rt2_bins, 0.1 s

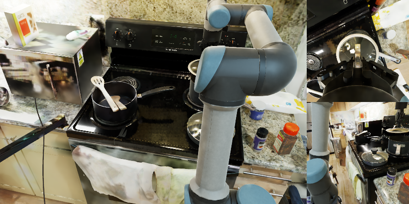R 609 179 232, -1 -1 -100, -39 -92 1, 16. Camera -450 209 806, 77 16 -62, 21 -98 0

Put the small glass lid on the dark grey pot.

0 133 125 120 128 128 128 255
